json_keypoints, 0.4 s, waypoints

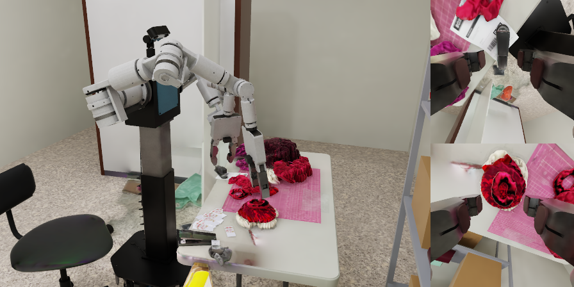R 617 -205 143, 15 9 -99, -53 85 0, 101. L 306 181 79, -14 15 -98, -75 -66 1, 82. Camera 955 -1672 900, -33 88 -34, 94 35 0
{"right": {"points": [599.9, -215.4, 260.8, 649.6, -256.2, 142.9, 585.1, -153.9, 142.3]}, "left": {"points": [322.9, 163.2, 196.8, 267.9, 147.2, 79.6, 344.6, 214.8, 79.0]}}

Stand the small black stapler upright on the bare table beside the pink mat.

{"right": {"points": [600.1, -215.4, 260.9, 649.7, -256.1, 142.8, 585.1, -153.8, 142.4]}, "left": {"points": [322.6, 165.6, 171.6, 274.5, 150.7, 54.8, 337.8, 206.2, 52.0]}}
